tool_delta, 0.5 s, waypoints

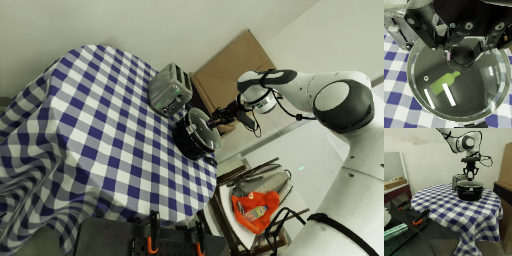R 545 372 780, 0 100 0, 95 0 32, 48. Camera 553, 48 45 75, 68 -73 0

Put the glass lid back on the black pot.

R498499522499500500460
